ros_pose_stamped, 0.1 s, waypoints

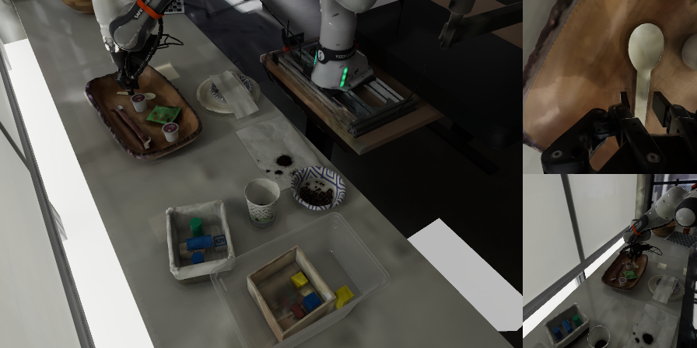R 617 -305 37, 1 -1 -100, 69 72 0, 33. Camera 805 874 871, -33 -56 -76, -86 51 0
pose: {position: {x: 0.6174, y: -0.3051, z: 0.0369}, orientation: {x: 0.371, y: 0.929, z: -0.001, w: 0.007}}
gripper: {position: 0.0327}

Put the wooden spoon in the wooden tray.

pose: {position: {x: 0.5992, y: -0.2918, z: 0.1301}, orientation: {x: 0.370, y: 0.929, z: -0.001, w: -0.001}}
gripper: {position: 0.0722}
